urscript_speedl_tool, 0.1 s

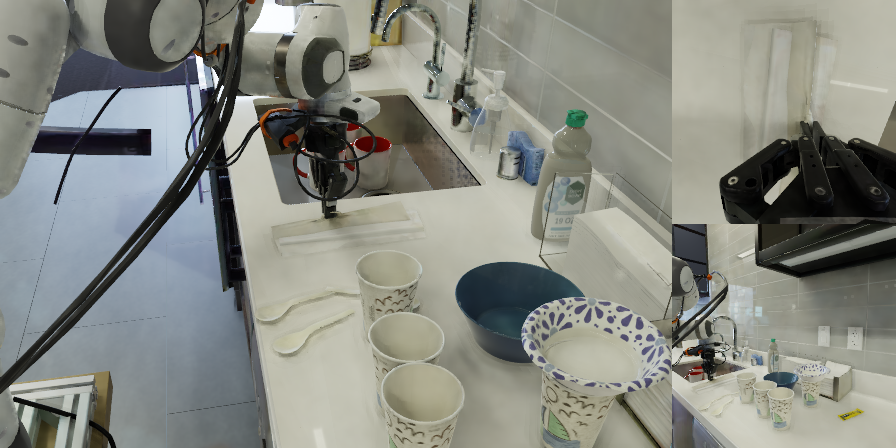R -12 607 1058, 3 99 -11, -34 11 93, 8. Camera 639, 0 51 86, 100 0 0

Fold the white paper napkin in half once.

speedl(in_tool([0.000, 0.000, 0.000, 0.00, 0.00, 0.00]), a=5)
rq_move(246)
